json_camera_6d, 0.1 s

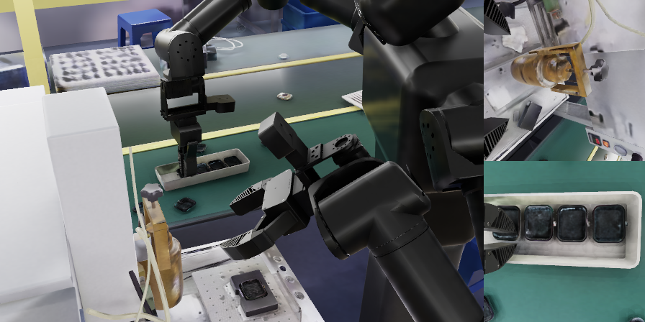R -134 29 1397, 0 86 51, 42 47 -78, 12. L -30 111 855, -81 43 40, 14 -52 84, 94. Camera 765, 0 -86 -51
{"right": {"position": [-0.134, 0.029, 1.397], "rotation": [0.908, -0.212, 0.363, 0.420, 0.467, -0.778], "gripper": 0.012}, "left": {"position": [-0.030, 0.111, 0.855], "rotation": [-0.573, -0.737, -0.359, 0.141, -0.520, 0.842], "gripper": 0.094}}

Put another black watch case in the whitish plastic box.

{"right": {"position": [-0.134, 0.018, 1.389], "rotation": [0.908, -0.210, 0.362, 0.418, 0.467, -0.779], "gripper": 0.021}, "left": {"position": [-0.030, 0.111, 0.855], "rotation": [-0.573, -0.737, -0.359, 0.141, -0.520, 0.842], "gripper": 0.094}}
